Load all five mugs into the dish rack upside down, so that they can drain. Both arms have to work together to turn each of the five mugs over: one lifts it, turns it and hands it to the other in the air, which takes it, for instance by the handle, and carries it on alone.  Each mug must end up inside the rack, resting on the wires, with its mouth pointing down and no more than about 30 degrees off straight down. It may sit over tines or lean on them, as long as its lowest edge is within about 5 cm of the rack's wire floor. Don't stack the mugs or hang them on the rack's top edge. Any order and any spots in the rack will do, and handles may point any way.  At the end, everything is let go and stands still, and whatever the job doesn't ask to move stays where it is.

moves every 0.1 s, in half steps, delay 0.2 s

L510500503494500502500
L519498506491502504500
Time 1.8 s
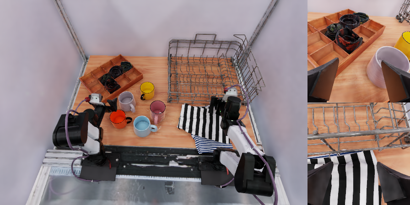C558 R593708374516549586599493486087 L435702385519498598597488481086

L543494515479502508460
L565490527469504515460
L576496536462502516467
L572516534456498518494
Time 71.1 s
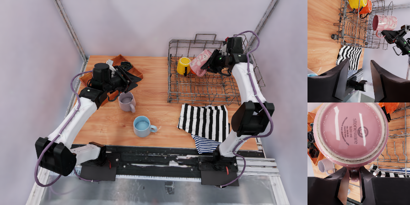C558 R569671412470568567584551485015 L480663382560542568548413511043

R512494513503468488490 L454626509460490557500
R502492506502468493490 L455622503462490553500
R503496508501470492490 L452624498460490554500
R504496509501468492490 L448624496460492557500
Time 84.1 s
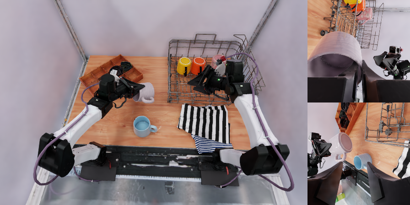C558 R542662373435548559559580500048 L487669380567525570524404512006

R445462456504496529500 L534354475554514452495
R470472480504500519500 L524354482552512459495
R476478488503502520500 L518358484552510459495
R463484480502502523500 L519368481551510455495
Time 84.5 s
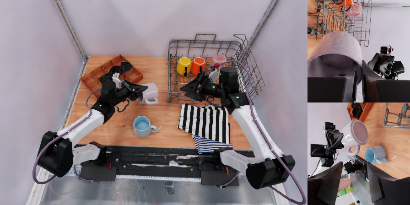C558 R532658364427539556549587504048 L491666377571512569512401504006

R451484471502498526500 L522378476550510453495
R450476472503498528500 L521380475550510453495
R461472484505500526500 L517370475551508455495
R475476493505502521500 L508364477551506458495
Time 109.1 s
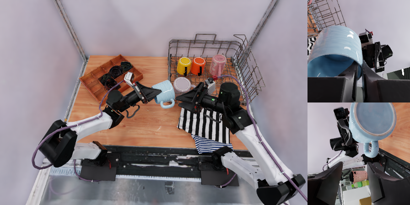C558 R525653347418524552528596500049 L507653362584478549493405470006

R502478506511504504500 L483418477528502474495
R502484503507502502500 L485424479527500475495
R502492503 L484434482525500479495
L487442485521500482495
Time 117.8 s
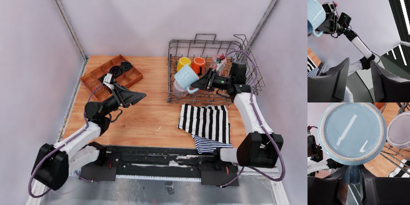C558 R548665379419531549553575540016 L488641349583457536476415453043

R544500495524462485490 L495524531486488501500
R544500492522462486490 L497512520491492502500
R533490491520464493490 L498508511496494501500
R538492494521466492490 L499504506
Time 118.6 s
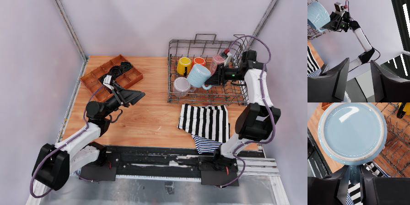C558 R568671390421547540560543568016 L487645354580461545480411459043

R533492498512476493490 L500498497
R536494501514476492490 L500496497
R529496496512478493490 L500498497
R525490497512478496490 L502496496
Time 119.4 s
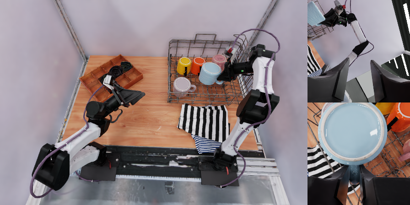C558 R586677400430560537553510584016 L487645354580461545481411458043

R491484482502488509490 L500496497
R489486481500490510490 L500496497
R489486481500490510490 L500496497
R488484484500490510490
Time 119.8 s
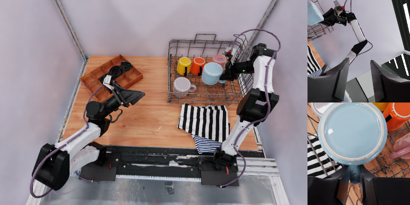C558 R589678402433564537549501587016 L487645354580461545481411458043

R489486486502490509490
R486484481498494514490
R481486477496496515490
R479484475494496519490
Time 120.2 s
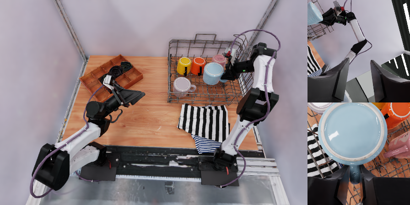C558 R591679403435566537545495589016 L487645354580461545480411458043

R477484475494496519490
R475484476494496522490
R474482475494498522490
R474482475492498523490
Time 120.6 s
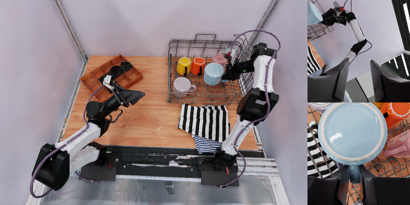C558 R592679403436567537544493589016 L487645354580461545480411458043

R474482475492498523490
R472484476491498522490
R470482480494498522490
R469482485495498521490
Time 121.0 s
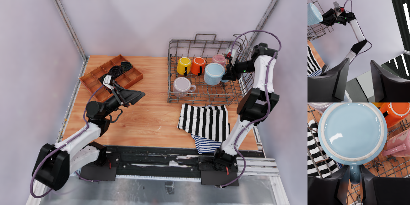C558 R592679402436567537545494589016 L487645354580461545480411458043

R473482490499498518490
R479484495501498514490
R486488498502500509490
R493492500
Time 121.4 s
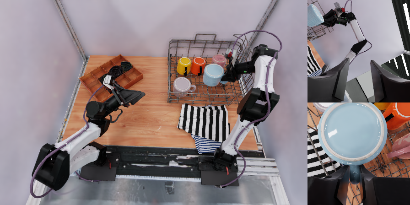C558 R590678400431564535544500590016 L487645354580461545480411458043

R497494502
hold
hold
hold
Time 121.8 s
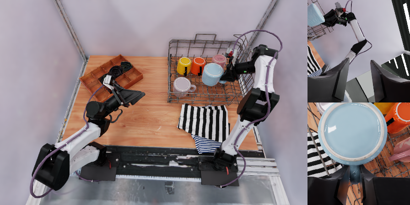C558 R589677400429562535544500590016 L487645354580461545480411458043

R504522502500496497490
R507544502500490497490
R508574504499480496490
R510600507499472496490
R510604507496472495490
R509606506496468495490
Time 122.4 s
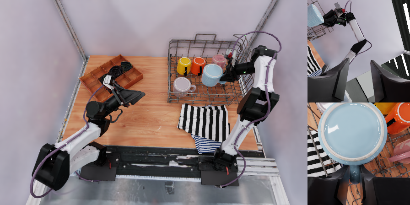C558 R589681401428562532539498592016 L487645354580461545480411458043

R507598502497466492490
R505590496497468492490
R504582495497472492490
R503570488496480491490
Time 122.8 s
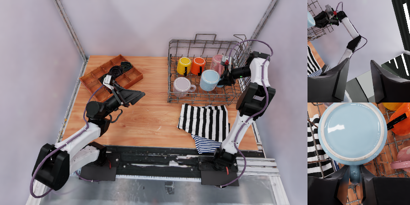C558 R590695404425562523527497596016 L487645354580461545480411458043

R503562483494486492490
R503560480491490492490
R503562480490492493490
R505554484491494492490
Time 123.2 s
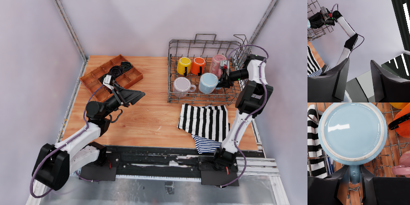C558 R590701404423561520521495598016 L487645354580461545480411458043

R505548484491494492490
R504542482490494493490
R504536482488494491490
R503536480487494492490
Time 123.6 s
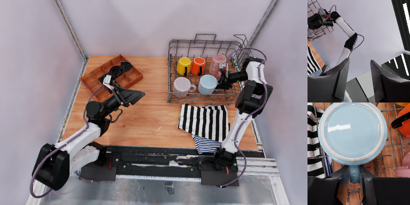C558 R590704405424561520521494598016 L487645354580461545480411458043

R503536480487494492490
R503536480487494492524
R503532480488496494524
R500526483489496496521
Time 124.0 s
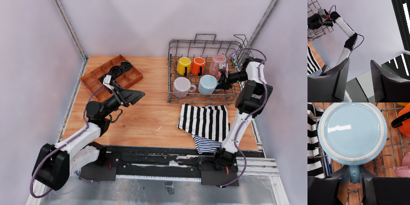C558 R591705405424562519520494598017 L487645354580461545480411458043

R500524483489496496500
R502520486491498494500
R503518488492498496500
R504512492495500496500
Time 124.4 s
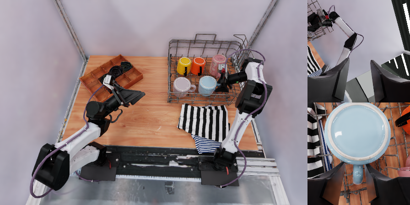C558 R590706403424563517519496598039 L487645354580461545480411458043

R505496496
R504482499
R512442499500512500500
R517402500500522500500
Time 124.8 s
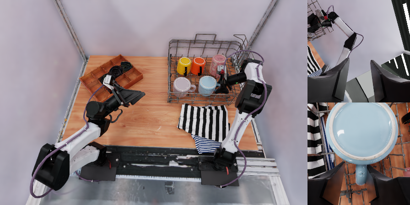C558 R591708402425565515518498598039 L487645354580461545480411458043

R527360500503534500500
R535324497504544499500
R531346495509536498500
R530354490509538498500
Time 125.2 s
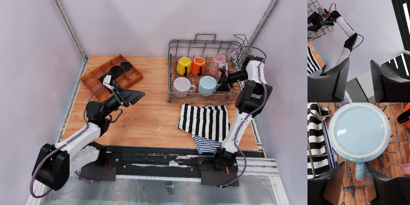C558 R592699403427565519527502596039 L487645354580461545480411458043

R523374488506538501500
R520396493504536502500
R522404496508532501500
R518422497510524500500
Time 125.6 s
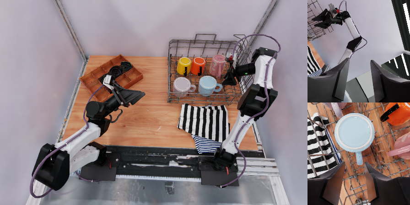C558 R596684402431566530541501591039 L487645354580461545480411458043

R514434499512516499500
R511444502513510498500
R511448502515508497500
R511452502513508498500
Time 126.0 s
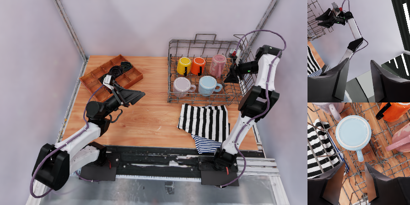C558 R596680402433566533547504588039 L487645354580461545480411458043

R511454502513506498500
R510454503515506497500
R506462501513504498500
R498478501507502500500
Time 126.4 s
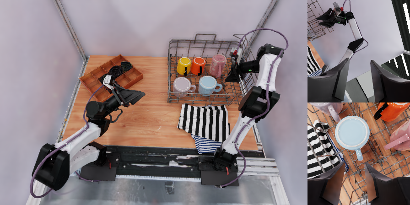C558 R598677402434566537550501587039 L487645354580461545480411458043

R499494506
R499510508
R499512508
R499512508
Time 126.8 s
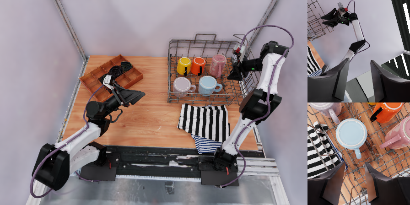C558 R598673401436566540551497586039 L487645354580461545480411458043

R500512507
R499514506
R499514506
R501514504
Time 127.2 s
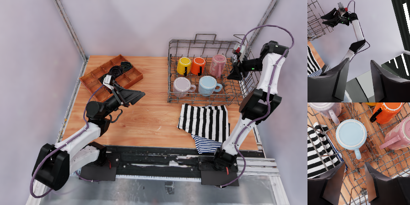C558 R598673401435565540551497586039 L487645354580461545480411458043

R500512503
R500508500
R499504498
hold
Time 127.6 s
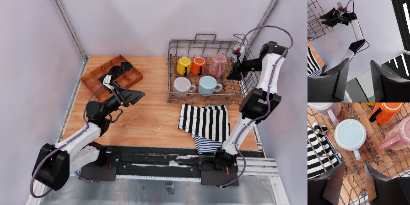C558 R598674402435565540551498586039 L487645354580461545480411458043

hold
hold
hold
hold
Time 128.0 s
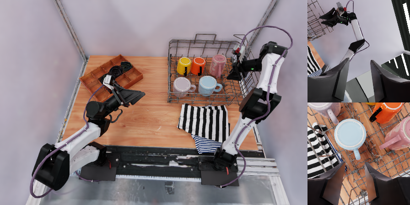C558 R598674402435565540551498586039 L487645354580461545480411458043

hold
hold
hold
hold
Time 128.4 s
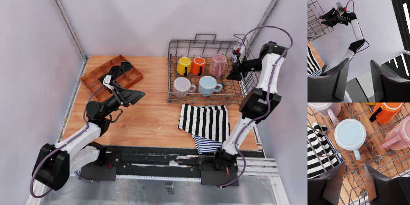C558 R598674402435565540551498586039 L487645354580461545480411458043

hold
hold
hold
hold
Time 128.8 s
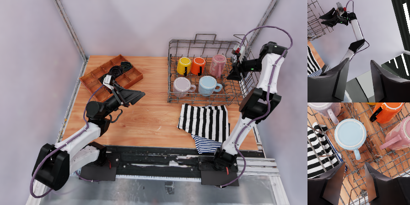C558 R598674402435565539551498586039 L487645354580461545480411458043

done
